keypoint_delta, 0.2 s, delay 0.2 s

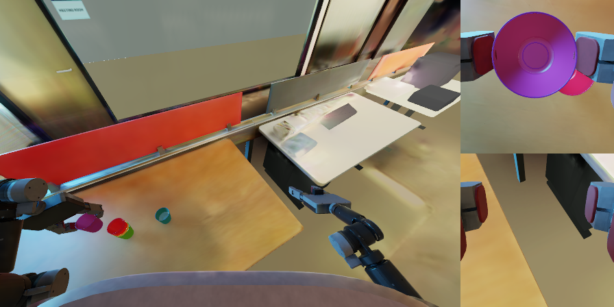R 398 765 453, -2 69 72, 100 1 2, 105. L -657 739 275, -15 97 21, 82 0 57, 60. Base. Camera 971, 0 73 69, 100 0 0

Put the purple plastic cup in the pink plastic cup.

R500500500500500500500500500 L569499514462499474544499532 B500500499
